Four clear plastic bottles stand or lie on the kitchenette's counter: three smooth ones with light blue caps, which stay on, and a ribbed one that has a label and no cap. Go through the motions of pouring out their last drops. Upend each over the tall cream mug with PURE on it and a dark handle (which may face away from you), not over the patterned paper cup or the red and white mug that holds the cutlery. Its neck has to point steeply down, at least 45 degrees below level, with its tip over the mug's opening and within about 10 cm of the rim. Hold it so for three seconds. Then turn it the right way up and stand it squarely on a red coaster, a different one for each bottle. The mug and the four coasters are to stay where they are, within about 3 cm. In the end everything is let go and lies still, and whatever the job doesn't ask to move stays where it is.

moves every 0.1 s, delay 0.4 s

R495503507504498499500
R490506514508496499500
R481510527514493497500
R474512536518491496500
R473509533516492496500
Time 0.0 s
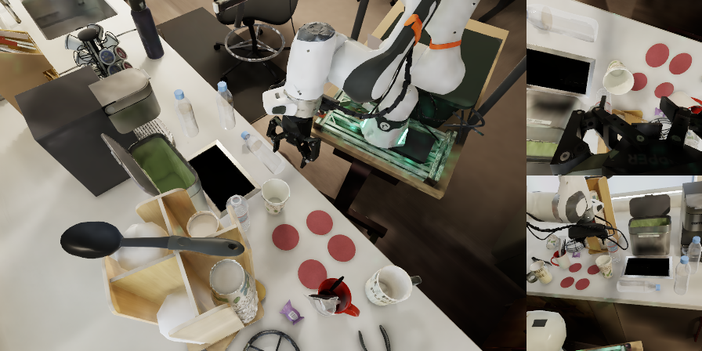C559 R517670365491598482579496438087e613565442

R470510534518491496500
R469511536520490496500
R473508531517491496500
R470509532518491496500
R469509535520490495500
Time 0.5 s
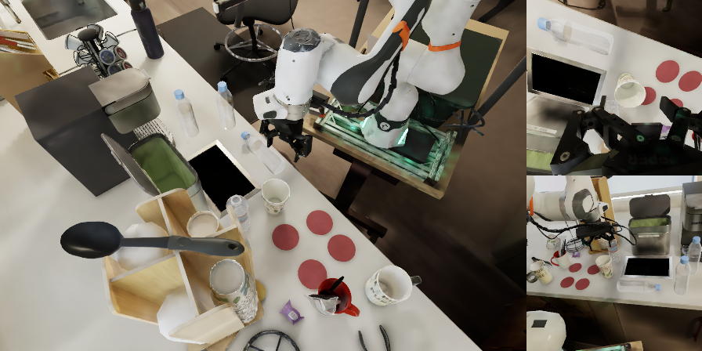C559 R511675375495600497583502444087e608565437

R472507531517491496500
R470508532518491495500
R469508535519491494500
R472505530517492495500
R470506532518491495500
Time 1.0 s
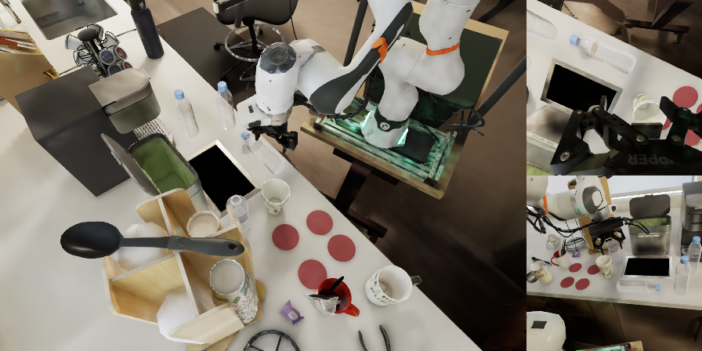C559 R503680387499598518589509455087e600566429

R468507535520490494500
R472505530517492495500
R470506531518492494500
R468506534519491494500
R472504529516492495500
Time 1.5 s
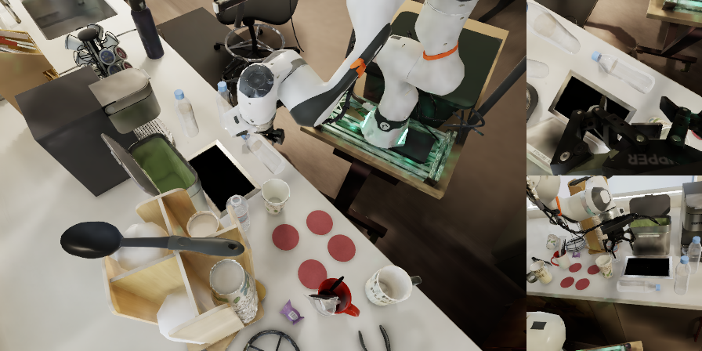C559 R495684398501592538593512467087e592570420

R470505531517492494500
R468505534519491493500
R471503529517492494500
R469505530518492494500
R468506532519492494500
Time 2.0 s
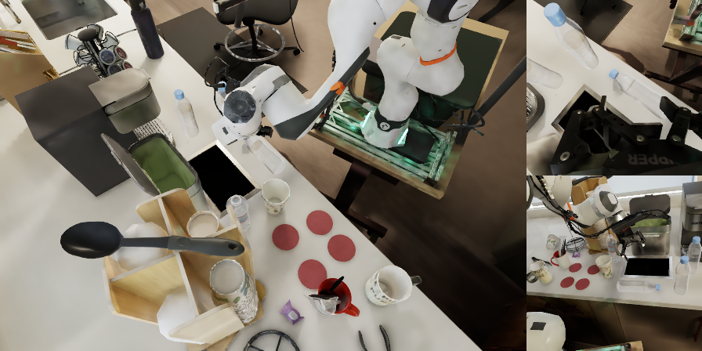C559 R488687408502584554597513477087e584575413

R472504528517493494500
R470505530518493494500
R469504530518493494500
R471503528516493494500
R473503525515494495500
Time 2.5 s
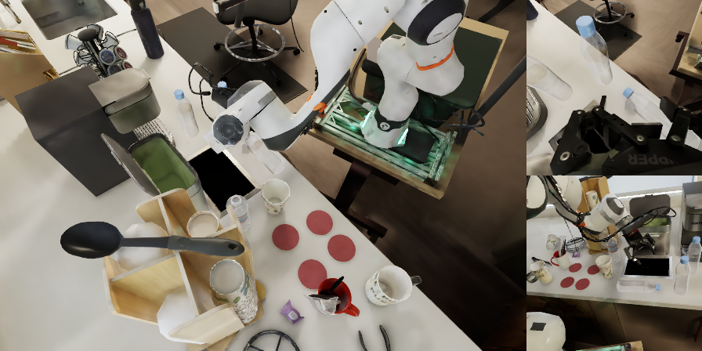C559 R478691421500569572599509491087e576582406

R477502522513495495500
R480500518511496496500
R482499515509497496500
R485497512507498497500
R487496510506499498500
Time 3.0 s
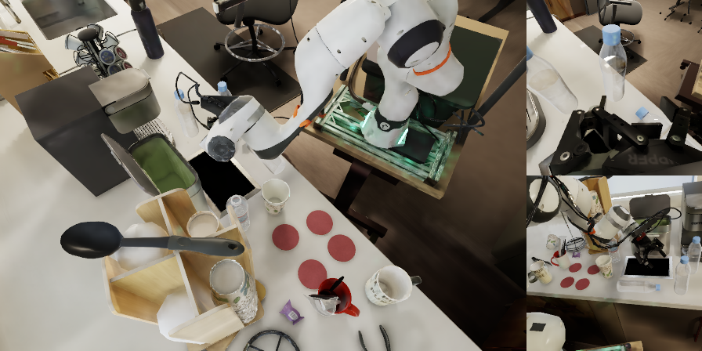C559 R471695430497556583600505500087e569590400

R489496510505499498500
R489496510505499498500
R490497510505499498500
R489497510504499498500
R491497508504499498500
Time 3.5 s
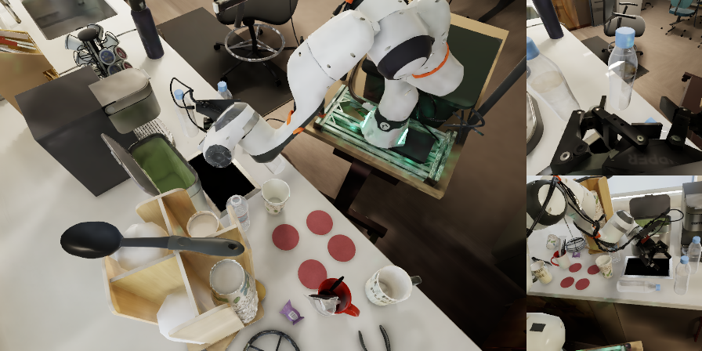C559 R467697434496550587600502503087e566594398

R492496506503499498500
R493495504
R494494503
R494494502
R494494503
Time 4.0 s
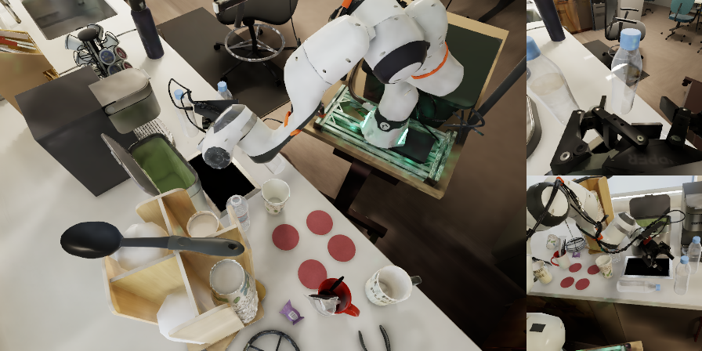C559 R466698437496547588600501504087e564596398

R495495502
R497497502
hold
hold
R501501498
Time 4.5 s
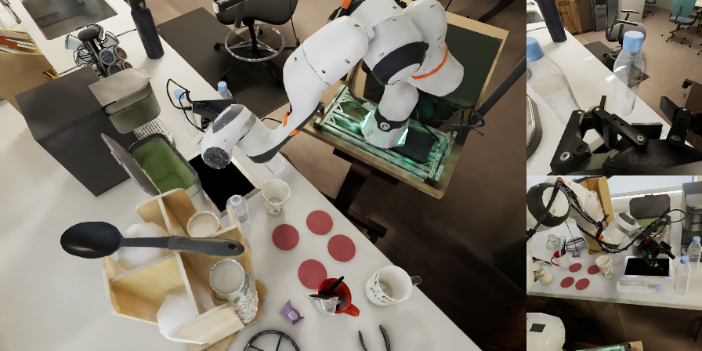C559 R464696437496546589600500505087e564597398

R501501498
hold
hold
hold
hold
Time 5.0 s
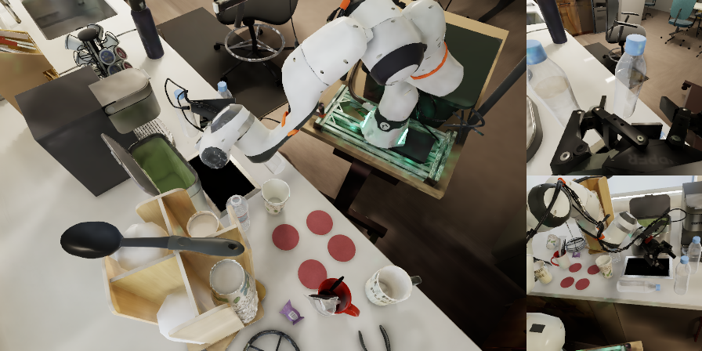C559 R464696438496545589600499505087e563597398

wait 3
R501504508
R501509516
R501516529
R502523538
R501526542
R500527542
R500523534499499503500
R500519526499499503500
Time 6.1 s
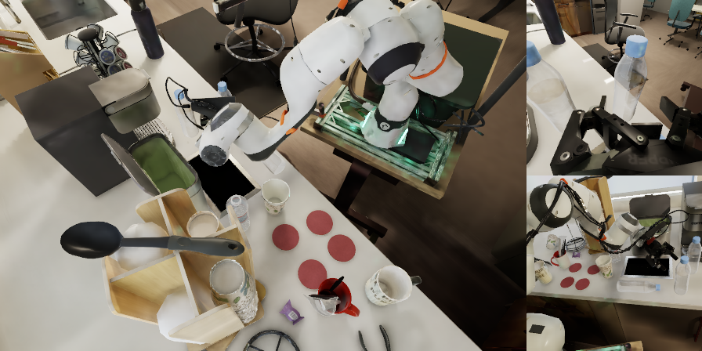C559 R464698444498545589600498504087e562598399

R501514517499499503500
R501510510499499503500
R500507505498499504500
R500505503498499504500
R500504502498499503500
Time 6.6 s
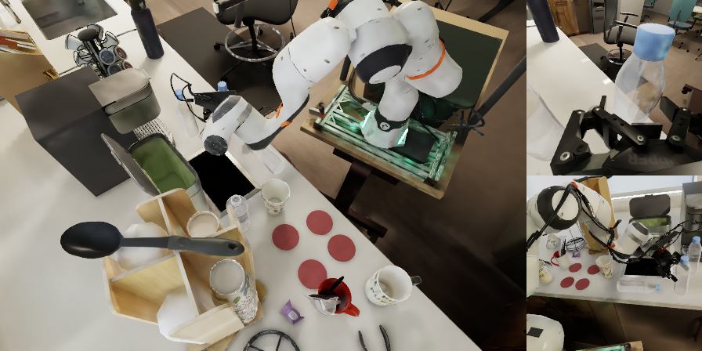C559 R464705456498544590600497504087e559600402

R501504502499500503500
R501504502499500503460
R501504502499500503460
R501504502499499503460
R502502501499499502460
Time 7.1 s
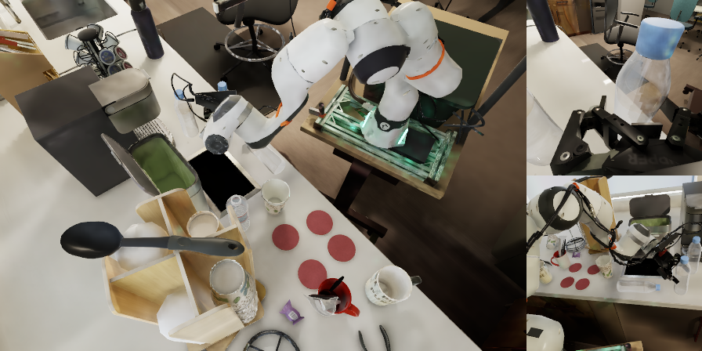C559 R464706457498544590600497504087e558600402

R502500500500500501460
R502499498500500500460
R502499498500500500460
R502499498500500500460
R502499498
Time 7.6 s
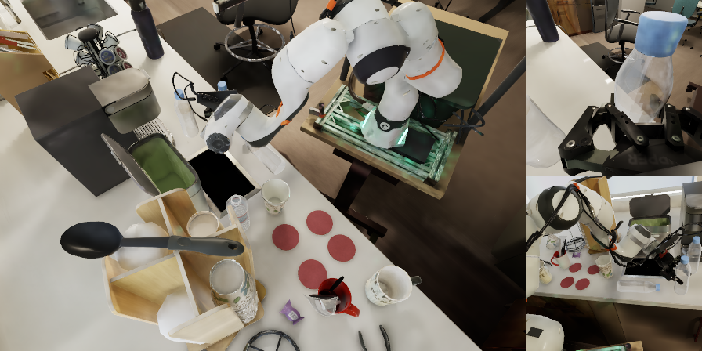C559 R464708458496545589600500504060e558600402

R501499499
hold
hold
R501493499
R502487498
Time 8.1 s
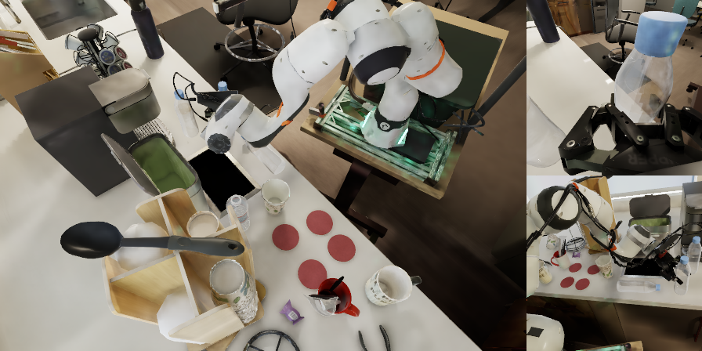C559 R464707458496545589600500505060e559600402

R502474497
R503461496499501501490
R504454497
R505452499
R506462501
R506473502
R505482503
R504486504502500497490
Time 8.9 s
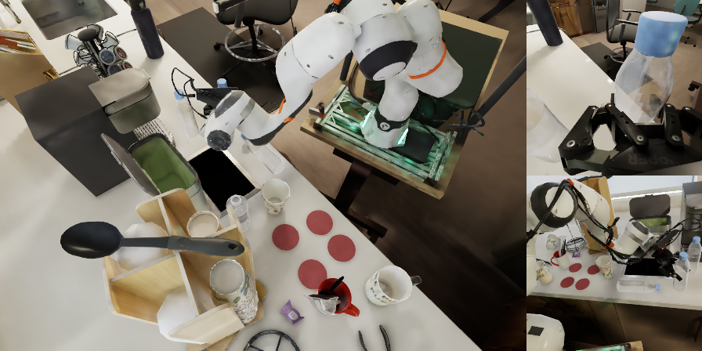C559 R463700456495546588600503504060e561596402

R502488503
R500490502
R499493501
R499497500
hold
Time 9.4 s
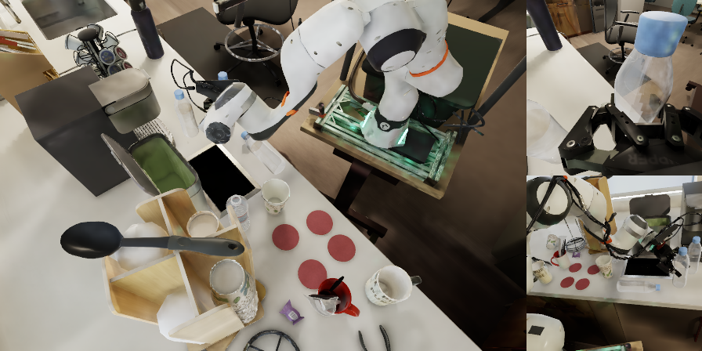C559 R465695456496546588600502504060e564592404

hold
hold
hold
hold
R504498489499502504490
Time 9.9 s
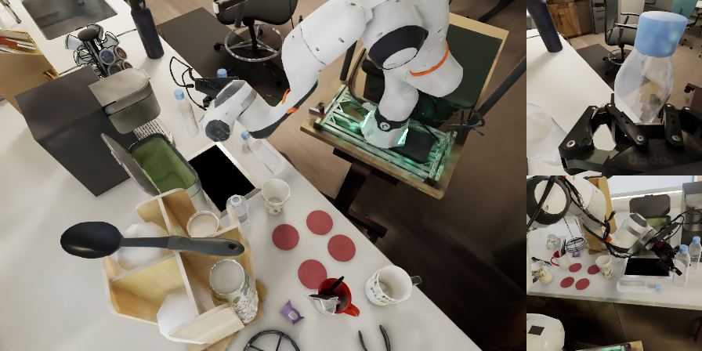C559 R465693456496546589600501504060e566591404

R509495478497503508490
R515492466495505512490
R521490458494506514490
R526490455492508515490
R522494467493507511490
R523495468493507511490
R523496468492508512490
R526495462492509514490
R521497469493507511490
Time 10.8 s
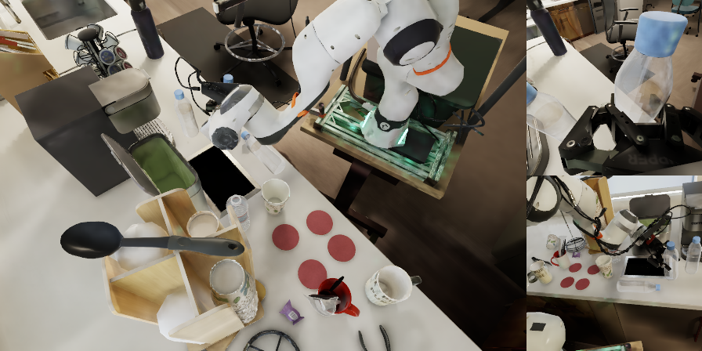C559 R469690444492548587599514501060e570588403

R523496466493507511490
R524497465492508512490
R527496461492509514490
R522497469493507511490
R523496467493507511490
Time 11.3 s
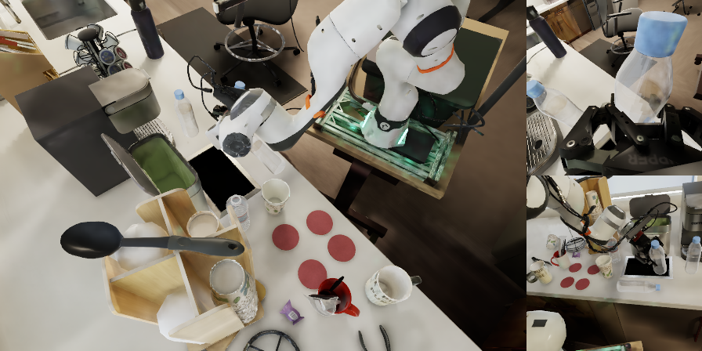C559 R476687431490552585596527495060e577583403

R525496466492508512490
R527495461492508513490
R522496469493507511490
R524496467493507511490
R525496466492508512490
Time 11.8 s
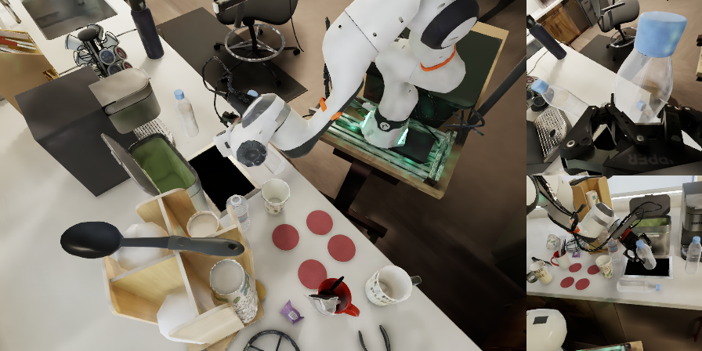C559 R482685419487556582592538488060e582580403

R527496462491508513490
R522497469493507510490
R524496468493507511490
R525496466492508512490
R527495462492508513490
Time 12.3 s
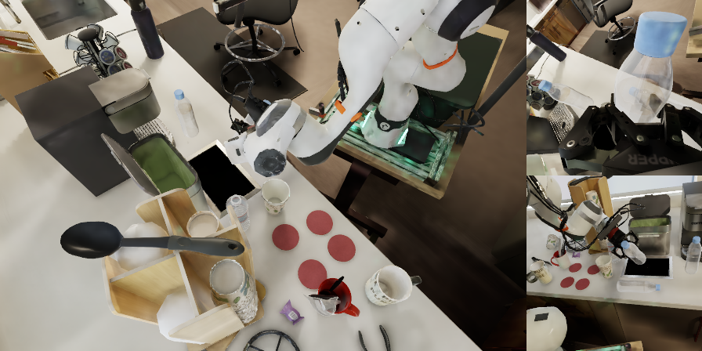C559 R489683407483559579585550481060e587577404

R523496469493507510490
R524496468493507510490
R525496466492508511490
R527495462491508513490
R523496470493507510490
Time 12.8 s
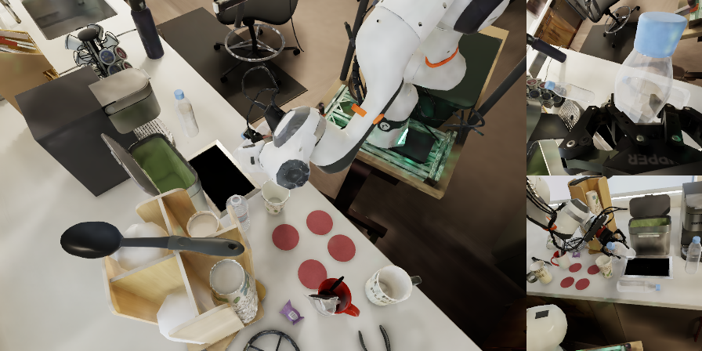C559 R497680393478562576575560473060e592575404

R524496468493507510490
R525496467492508511490
R528495462491508513490
R523496469493507510490
R524495467493507510490
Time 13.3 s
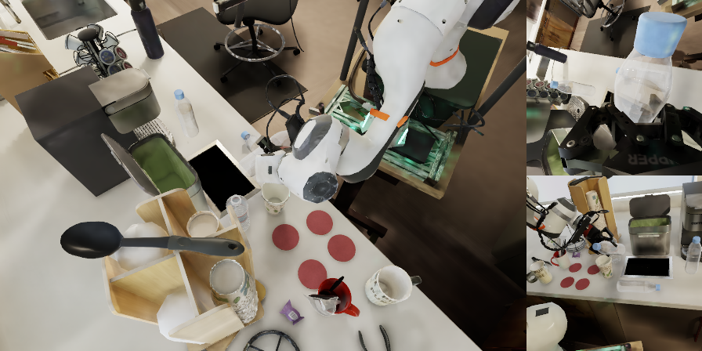C559 R504679382473563573567567466060e596574404

R524496465492508511490
R526495460491508512490
R521496467493507510490
R522495465492507510490
R522495463492508511490
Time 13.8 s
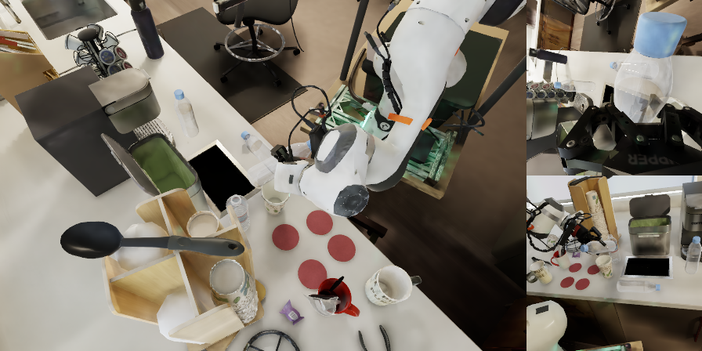C559 R512677370468565569556572459060e599573404

R525495459491508512490
R520496466493507510490
R521498464493507510490
R521499461492508511490
R523499456491508513490
